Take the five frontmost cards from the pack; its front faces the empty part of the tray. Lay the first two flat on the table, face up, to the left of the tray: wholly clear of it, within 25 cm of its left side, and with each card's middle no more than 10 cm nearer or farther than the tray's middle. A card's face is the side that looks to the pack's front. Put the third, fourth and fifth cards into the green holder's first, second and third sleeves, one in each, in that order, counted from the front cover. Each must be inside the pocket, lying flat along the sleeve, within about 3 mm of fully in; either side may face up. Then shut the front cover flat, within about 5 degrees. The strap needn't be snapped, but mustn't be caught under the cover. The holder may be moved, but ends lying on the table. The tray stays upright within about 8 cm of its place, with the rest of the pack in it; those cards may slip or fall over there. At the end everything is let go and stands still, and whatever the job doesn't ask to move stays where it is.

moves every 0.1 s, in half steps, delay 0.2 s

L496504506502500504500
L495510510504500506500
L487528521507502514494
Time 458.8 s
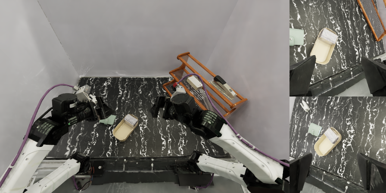C553 R519634331460549577588543518092 L448635326542555572586451487092

L482542531511504519494
L475552544516504525486
L470558554518502527490
L474550554518502527493
L472550558518502527490
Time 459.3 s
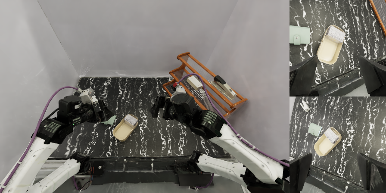C553 R519634331460549577588543518092 L446645328538560570590459486081

L472550558518502527490
L468554560518502527493
L466558560518502529490
L466556560518502529490
L468554562518502529493
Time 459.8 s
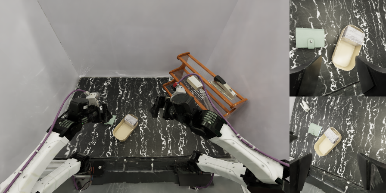C553 R519634331460549577588543518092 L441660335529565570595474485066

L468558556514502527490
L468556552512502525491
L469554548510500523493
L475536540509500517500
L481526537509500515494
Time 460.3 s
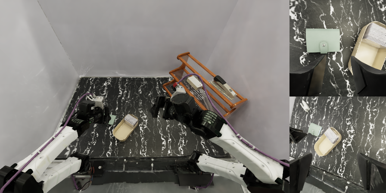C553 R519634331460549577588543518092 L436677341519571568598489483049

L480518533511500513494
L482520529509500511500
L484522523507500510500
L486516523505500510500
L488508523507500508500
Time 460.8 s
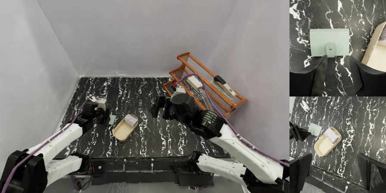C553 R519634331460549577588543518092 L434686344514573567598497482043

L487506521507500508500
L487504519506500506500
L487508517506498506500
L487510517504498506500
L489506515504498506500
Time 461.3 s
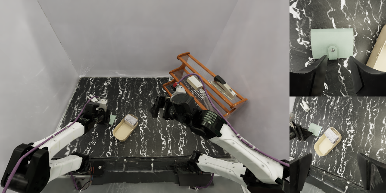C553 R519634331460549577588543518092 L433690345512575566598500482043

L491498515506500504500
L491494515508500503500
L491492515508500503500
L493492513506500504500
L493492513506498502500
